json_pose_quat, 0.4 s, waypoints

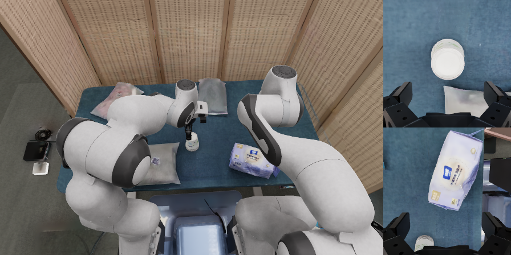R 335 -247 315, 2 1 -100, -100 1 -2, 85. L 427 34 160, 1 -1 -100, -100 -5 -1, 85. Camera -165 14 1121, 54 0 -84, 0 -100 -1
{"right": {"position": [0.335, -0.247, 0.315], "rotation": [0.011, -0.705, 0.709, -0.004], "gripper": 0.085}, "left": {"position": [0.427, 0.034, 0.160], "rotation": [0.000, -0.724, 0.690, -0.005], "gripper": 0.085}}

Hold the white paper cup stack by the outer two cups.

{"left": {"position": [0.437, 0.019, 0.145], "rotation": [0.002, -0.726, 0.687, -0.001]}}
